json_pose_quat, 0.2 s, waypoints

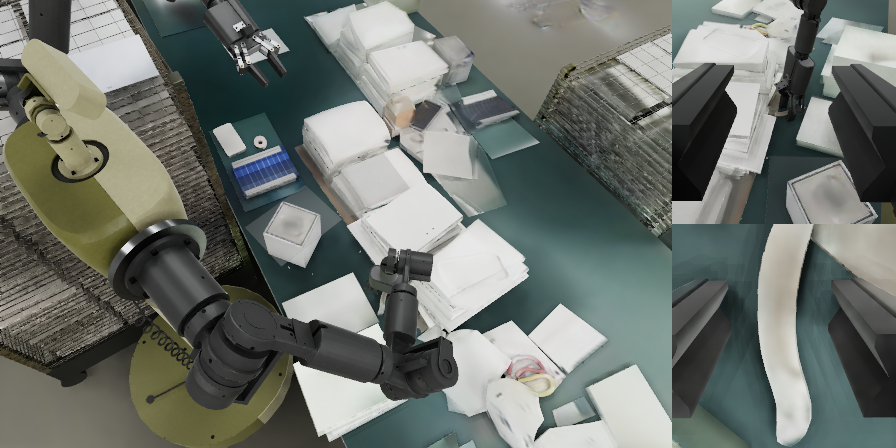R 441 -357 12, 16 8 -98, 43 -90 0, 41. L 457 92 538, -1 -90 -43, -100 0 1, 40. Camera -12 -624 1235, 36 38 -85, 73 -69 0
{"right": {"position": [0.441, -0.357, 0.012], "rotation": [0.021, -0.971, -0.221, -0.086], "gripper": 0.041}, "left": {"position": [0.457, 0.092, 0.538], "rotation": [0.382, 0.598, -0.596, 0.376], "gripper": 0.040}}

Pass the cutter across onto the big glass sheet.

{"right": {"position": [0.439, -0.357, 0.013], "rotation": [0.021, -0.971, -0.221, -0.090], "gripper": 0.042}, "left": {"gripper": 0.043}}
